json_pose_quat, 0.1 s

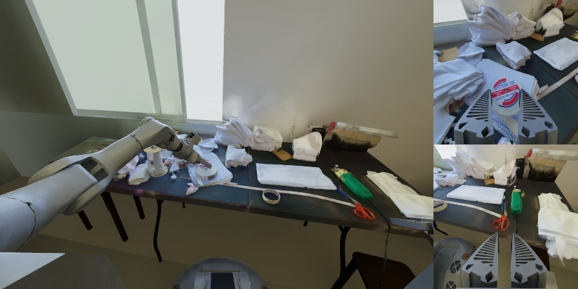R 145 -645 83, 71 5 -70, 7 -100 0, 37. L 495 95 87, 52 -42 -75, -62 -78 0, 78. Base. Camera -238 25 592, 89 0 -46, 0 -100 0
{"right": {"position": [0.145, -0.645, 0.083], "rotation": [0.012, -0.922, -0.032, -0.385], "gripper": 0.037}, "left": {"position": [0.495, 0.095, 0.087], "rotation": [0.119, 0.883, -0.307, 0.335], "gripper": 0.078}, "base": [0.000, 0.000, 0.000]}

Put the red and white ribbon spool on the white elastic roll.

{"right": {"rotation": [0.013, -0.922, -0.032, -0.385], "gripper": 0.036}, "left": {"position": [0.499, 0.090, 0.086], "rotation": [0.120, 0.882, -0.307, 0.337], "gripper": 0.074}, "base": [0.000, 0.000, -0.001]}
